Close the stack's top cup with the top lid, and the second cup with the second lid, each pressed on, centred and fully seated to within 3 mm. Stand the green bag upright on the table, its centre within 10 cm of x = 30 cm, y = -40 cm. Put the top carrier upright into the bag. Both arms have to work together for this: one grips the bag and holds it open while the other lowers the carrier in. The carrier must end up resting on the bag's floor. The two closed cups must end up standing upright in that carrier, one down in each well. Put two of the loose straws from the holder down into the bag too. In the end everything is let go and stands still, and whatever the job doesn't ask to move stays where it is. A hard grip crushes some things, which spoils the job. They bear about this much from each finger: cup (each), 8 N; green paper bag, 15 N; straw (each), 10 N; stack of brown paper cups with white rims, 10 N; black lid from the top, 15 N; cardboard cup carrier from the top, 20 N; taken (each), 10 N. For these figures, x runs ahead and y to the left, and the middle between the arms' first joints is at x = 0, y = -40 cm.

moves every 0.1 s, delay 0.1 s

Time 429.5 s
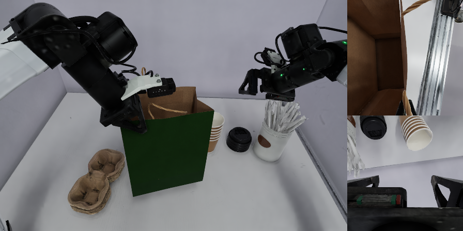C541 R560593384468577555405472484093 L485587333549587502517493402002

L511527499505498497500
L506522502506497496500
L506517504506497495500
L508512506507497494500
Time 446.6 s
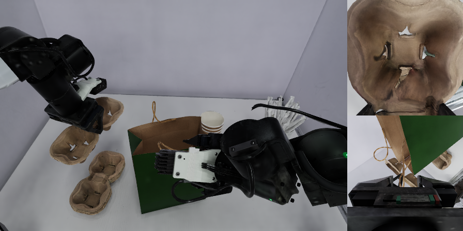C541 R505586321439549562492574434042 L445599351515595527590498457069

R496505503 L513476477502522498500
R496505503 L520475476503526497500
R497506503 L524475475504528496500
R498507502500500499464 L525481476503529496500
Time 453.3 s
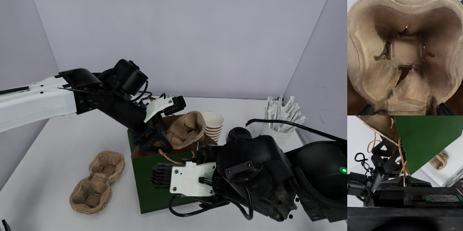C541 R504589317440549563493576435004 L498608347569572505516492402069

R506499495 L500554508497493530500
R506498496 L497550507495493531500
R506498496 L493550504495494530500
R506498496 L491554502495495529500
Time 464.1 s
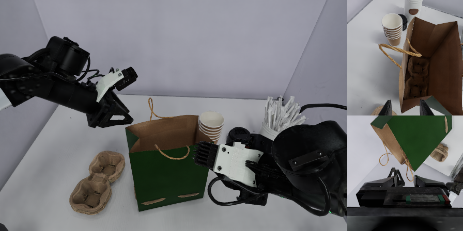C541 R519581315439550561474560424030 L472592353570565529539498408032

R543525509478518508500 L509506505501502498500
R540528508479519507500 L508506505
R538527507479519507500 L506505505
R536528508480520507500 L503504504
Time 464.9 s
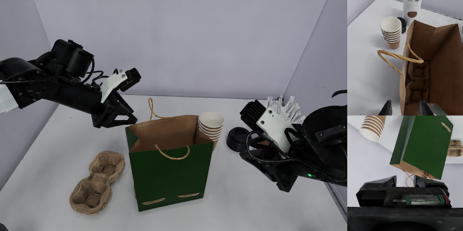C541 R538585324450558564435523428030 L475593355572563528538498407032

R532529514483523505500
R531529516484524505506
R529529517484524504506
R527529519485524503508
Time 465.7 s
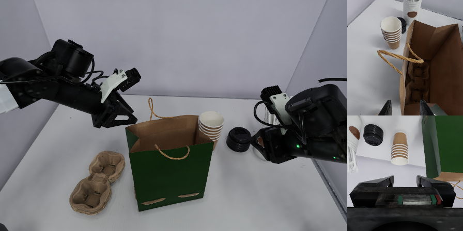C541 R551594340474569568406499465042 L475593355572563528538498407032

R514526532489526500506
R513522535491526501510
R513520536492526502507
R511514524494520502500
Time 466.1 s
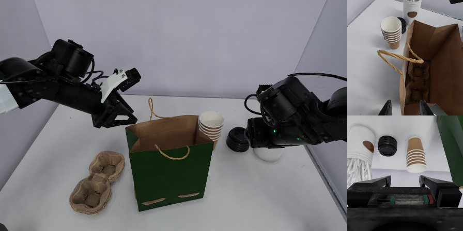C541 R554601352491576565401497490052 L475593355572563528538498407032

R510513525494519502506
R510513527495520502506
R510512524495518501500
R511518527494519500508
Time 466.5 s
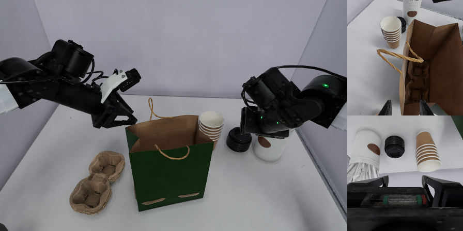C541 R556605362502578562401494510059 L474593355572564528538498407032

R512518527493519500507
R512514525494518500505
R514517527493519499508
R514520525492519498508
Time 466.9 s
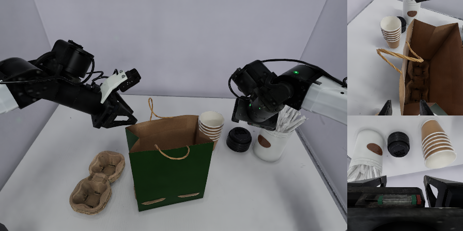C541 R557609374510581558404493527067 L474593355572564528538498407032

R514518523493518498505
R515520525492519498508
R517520525492520498508
R516518525492520498505
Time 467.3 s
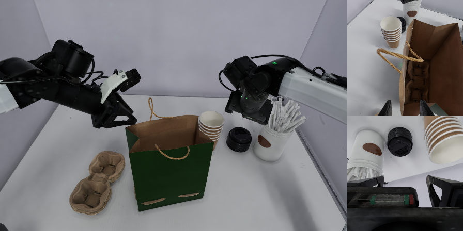C541 R558613386518583553410493543078 L474593355572564528538498407032

R517521526492520497508
R518523523491519496508
R517521521491518496506
R516517511491515496500
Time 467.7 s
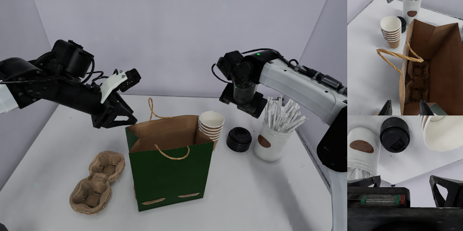C541 R560618399525585547419492558088 L474593355572564528538498407032

R516520499492511495500
R514522488492507495500
R512522486493505495500
R511524488494504495500
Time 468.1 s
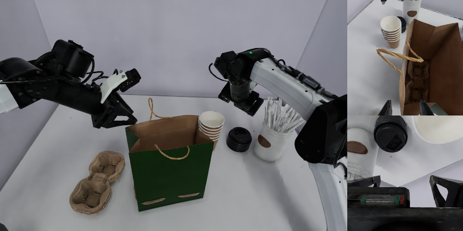C541 R561623404529586541425494565088 L474593355572564528538498407032

R510520491495504496500
R509518493496504496500
R509516493496504496500
R509518492496504496500
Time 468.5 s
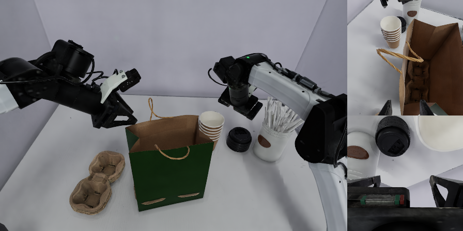C541 R562627405530587540426495567088 L474593355572564528538498407032

R509521491495503495500
R510523491494503495500
R509518491495503495500
R509515491495503495500
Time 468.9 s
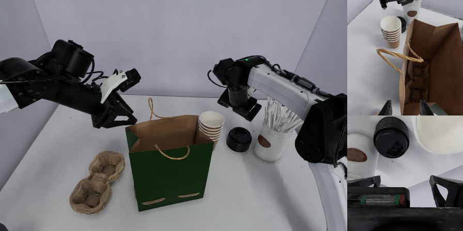C541 R562629405530587540426494567088 L474593355572564528538498407032

R509514489494503495500
R510514488494502495500
R510513488494502495500
R510512488494502495500
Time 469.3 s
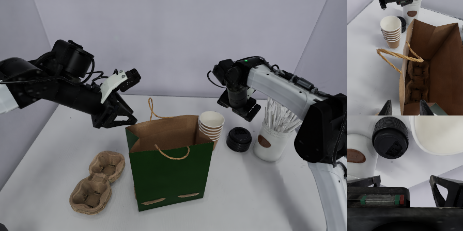C541 R562630405530587540427494568088 L474593355572564528538498407032

R509509490495502495500
R507505492497502496500
R506504494497501496500
R505503495498501497500
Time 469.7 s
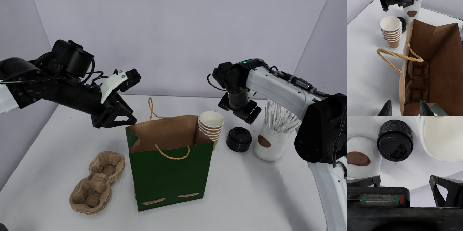C541 R563632404532587537427498569088 L474593355572564528538498407032

R503501498
hold
hold
hold
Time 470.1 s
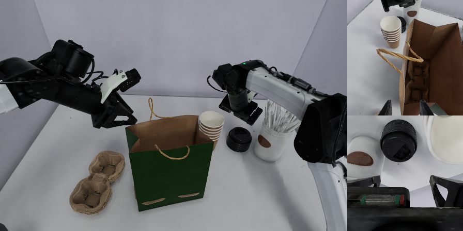C541 R564632403534587536428500569088 L474593355572564528538498407032

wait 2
R503511504 L499507504
R508522508 L498515508
R511531508 L507521510
R511531512 L516522513
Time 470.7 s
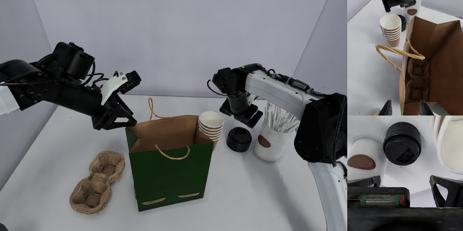C541 R566637402536587533429503570088 L474596355571565527538497408032

R505526509504499502500 L526520514
R498518505506498503500 L528522516
R494507505506497503500 L525520511
R492501504507497504500 L517512508
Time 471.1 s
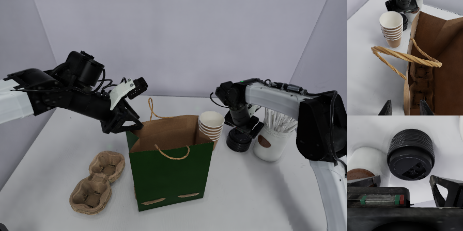C541 R571650401539588529430507571088 L478602358571564527537498407032

R491494505508497504500 L510505506
R492498501506497504500 L507503504
R492499500504497503500 L506504503
R493501501503497503500 L506505502
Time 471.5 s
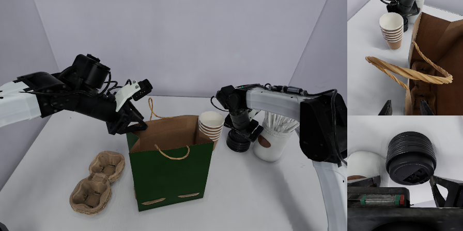C541 R571652401537587533430503571088 L480603359572564528537499407032

R493503500502497502500 L506506502
R494506499501497502500 L505506502
R493508497499497502500 L504506501
R494510495498497502500 L502503501
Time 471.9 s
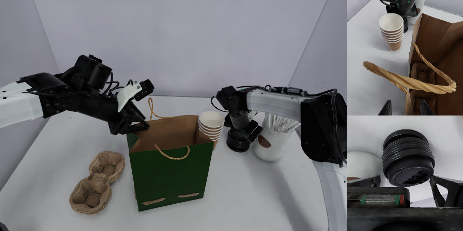C541 R570653403537585537430499572088 L481604360572563528538498407032

R494509493497497501500 L500500500
R495509492496497501500
R496508490495497501500
R497507489494497501500
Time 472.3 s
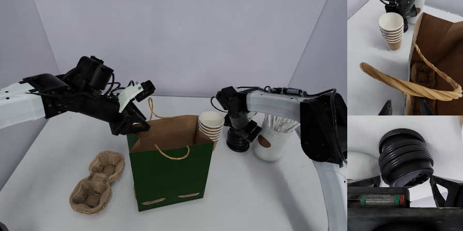C541 R570653404536585539430496572088 L482604360572563528538498407032

R496507489494497501500
R496507489494497501500
R496507489494497501500
R497507489494497501487 L499500500500501500473
R497507489494497501487 L499500500500501500473
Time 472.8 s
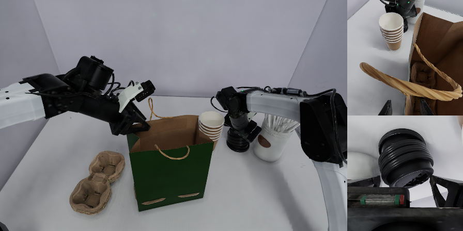C541 R570653404536585539430496572087 L482604360572563528538498407027

R498507489494497500490 L500500500500501500484
R497509489494497501500
R497508489494497500500
R497508489494497500500
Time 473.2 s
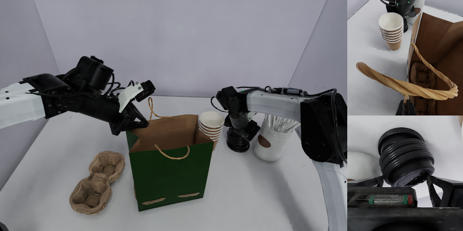C541 R570653404536584540430496572077 L482604360572563528538498407003

R497508489494497500500
R497508489494497501500
R497508489494497501500
R497508489493497500500
R497508489493497500500
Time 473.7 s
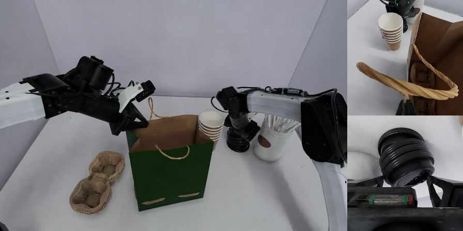C541 R570653404536584540430495572077 L482604360572563528537498407003

R497508489493497500500
R497508489493497500500
R497508489493497500500
R497508489493497500505
R497508489493497500505
R497508489493497500505
